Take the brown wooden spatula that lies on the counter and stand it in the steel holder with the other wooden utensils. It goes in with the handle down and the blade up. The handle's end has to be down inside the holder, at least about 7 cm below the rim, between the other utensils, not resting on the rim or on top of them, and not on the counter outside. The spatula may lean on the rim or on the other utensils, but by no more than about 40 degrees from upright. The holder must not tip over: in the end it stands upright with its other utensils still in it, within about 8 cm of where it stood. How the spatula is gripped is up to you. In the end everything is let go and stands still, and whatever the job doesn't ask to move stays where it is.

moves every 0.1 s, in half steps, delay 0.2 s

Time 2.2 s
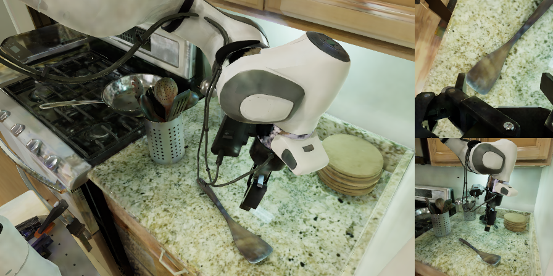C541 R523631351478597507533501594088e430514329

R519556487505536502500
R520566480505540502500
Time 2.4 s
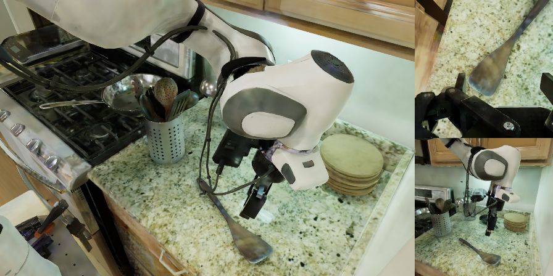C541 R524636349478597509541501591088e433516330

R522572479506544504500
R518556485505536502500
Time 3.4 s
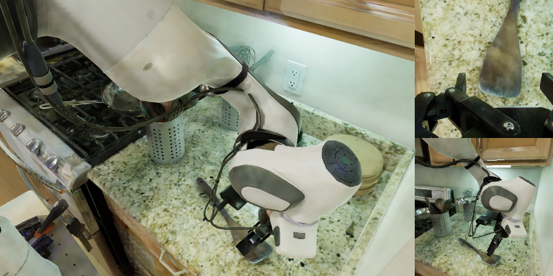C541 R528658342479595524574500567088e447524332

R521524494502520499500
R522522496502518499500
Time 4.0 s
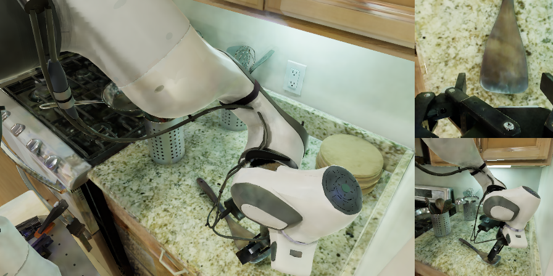C541 R530664340480594527581500558088e451527332

R517510500500510500500
R515504501499508498500
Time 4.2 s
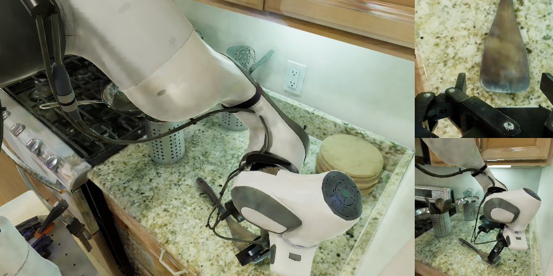C541 R530665339480594528583500556088e451527332

R514502503499506498500
R514500503501506497500
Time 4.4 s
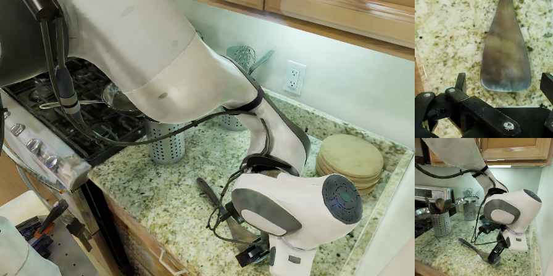C541 R530666339480594528583501555088e452528332

R512500504501506497500
R510502505
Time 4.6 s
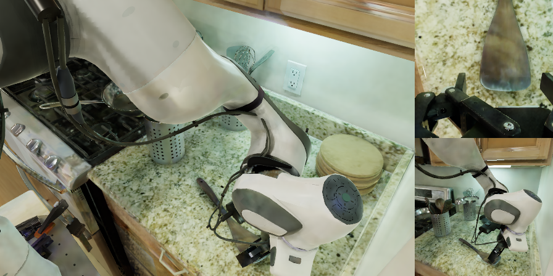C541 R531666339481594528584501555088e452528332

R507502502
R503502503
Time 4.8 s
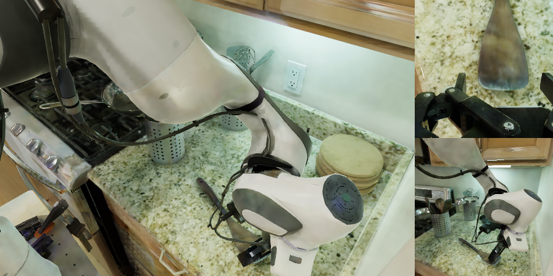C541 R531666339481594529584500554088e452528332

hold
hold
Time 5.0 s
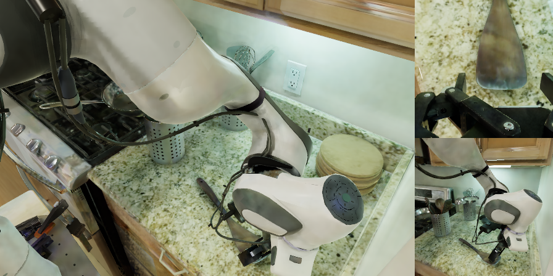C541 R532666339482594529585500553088e452528332

hold
hold
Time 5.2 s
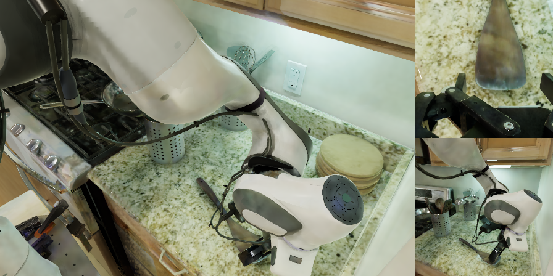C541 R532667339482594529585500553088e453528332

hold
R495510508
R491522516
R489536521
R484542521
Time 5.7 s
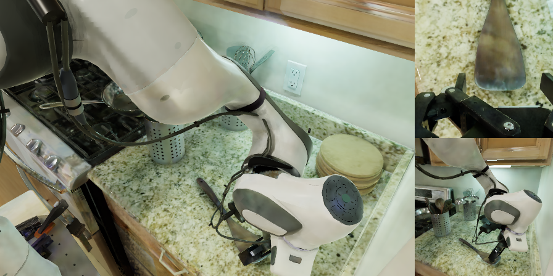C541 R532667340482594529585499552088e453528332

R485542516
R485536512
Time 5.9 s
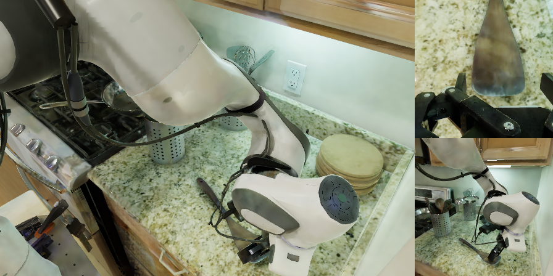C541 R532669342483594530585499552088e454529333

R486528507
R489522504
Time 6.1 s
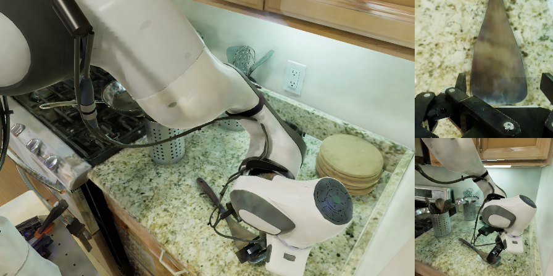C541 R531673343482594530586500552088e455531333

R490518502
R491518499
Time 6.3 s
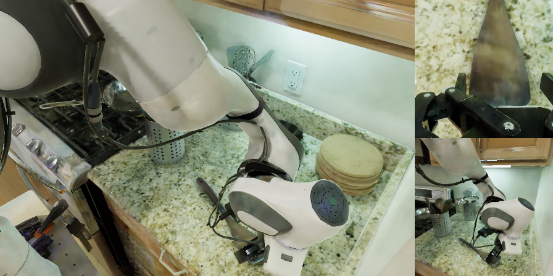C541 R531675344482594530586500551088e456532334

R491520499
R491518499
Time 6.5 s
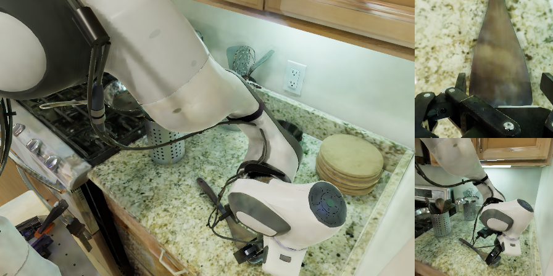C541 R531676344482594529586500551088e456532334

R493512498500494500500
R493506498502494499500
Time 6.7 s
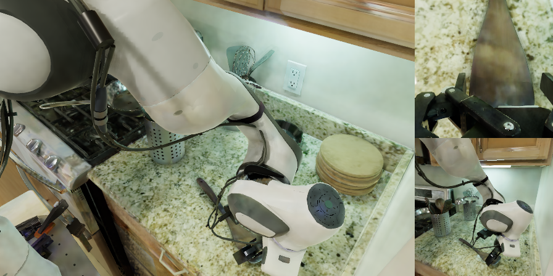C541 R530677345482594529586501551088e457533335

R495502498501494497500
R497500499501494497500
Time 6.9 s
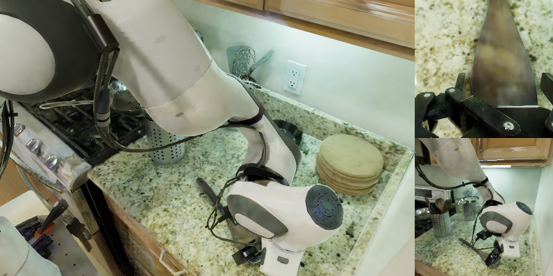C541 R530678345482594529586501551088e457533335

R497500499501494497500
hold
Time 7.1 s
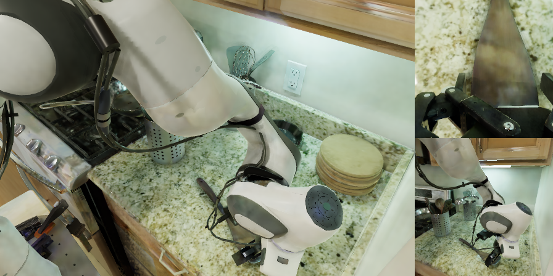C541 R530679345482594529586501551088e458533335

hold
R497500499
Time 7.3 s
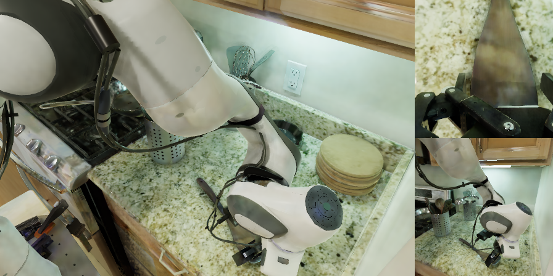C541 R530679345482594529586500552088e458533335

R497500497
R497500497
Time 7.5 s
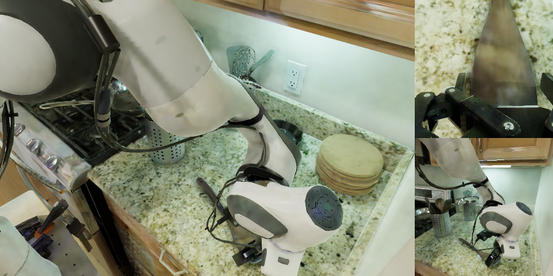C541 R530679345482594529585500553088e458533335

R495500498
hold
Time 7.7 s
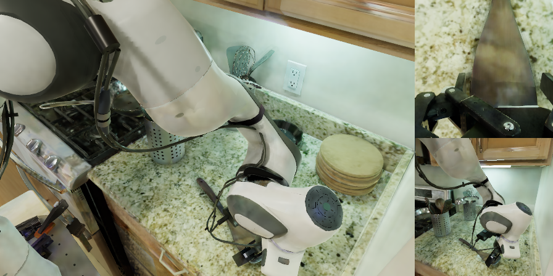C541 R530679345482594529585500553088e458533335

hold
hold
hold
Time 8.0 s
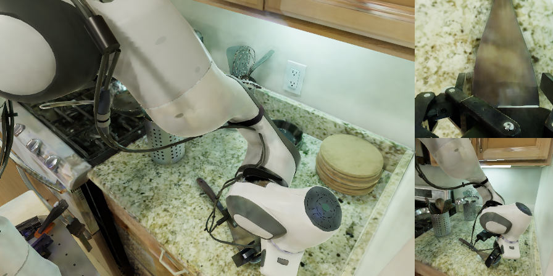C541 R530679344482594529585500553088e458533335

hold
hold
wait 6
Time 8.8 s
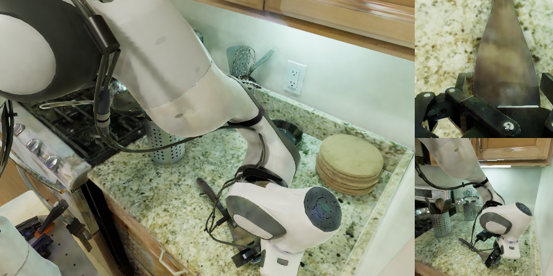C541 R530679344482594529585500553088e458533335

hold
R500498500500500500460
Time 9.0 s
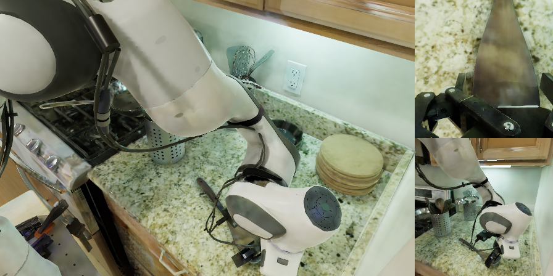C541 R530679344482594529585500553088e457533335

R500498500500500500460
R500498500500500500460
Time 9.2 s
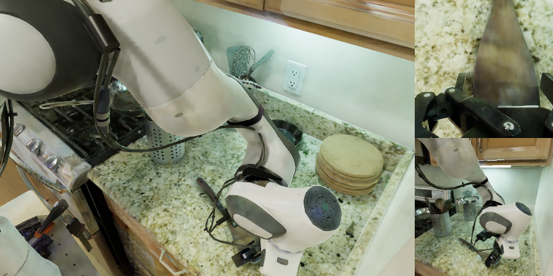C541 R530679344482594529585500553088e457533335

R500500500500500500460
R500500500500500500460
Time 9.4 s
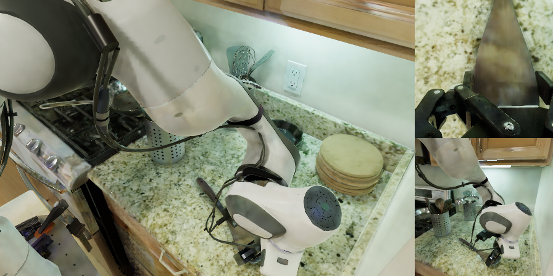C541 R530679344482594529585500553074e457533335

R500500500500500500460
R500500500500500500460
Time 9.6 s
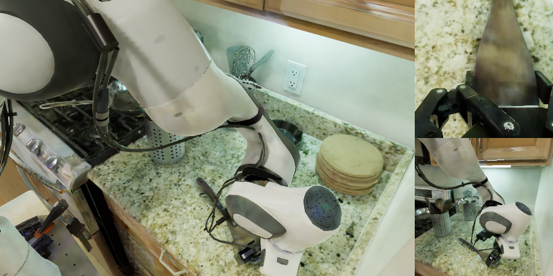C541 R530679344482594529585500553072e457533335

hold
hold
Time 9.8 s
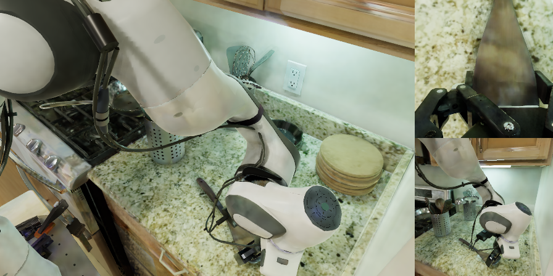C541 R530679344482594529585500553072e457533335

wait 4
R500476500
R500454500501498497490
R497430510507486489490
R490414521512476481490
R484406531516466475490
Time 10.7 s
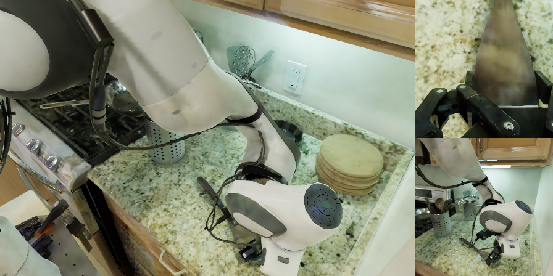C541 R530676345484594530585498553072e456532335

R479406542519464470490
R479408553520464467490
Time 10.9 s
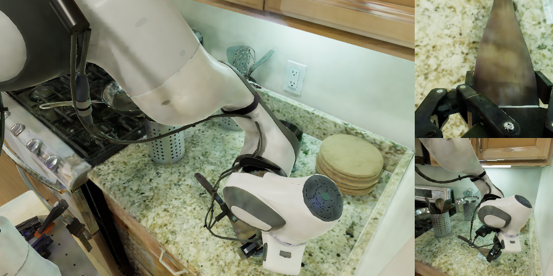C541 R531670346486594531581492558072e452528333

R477410560519464465490
R478410561519464463490
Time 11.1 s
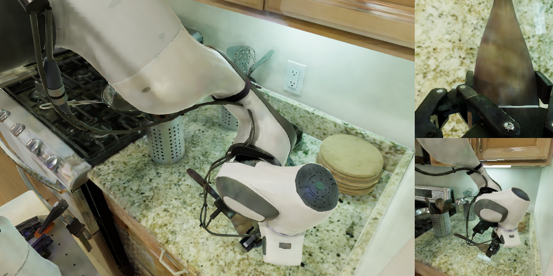C541 R530663349490593535574484565072e447524332

R480410561519464463490
R480410561519464463490
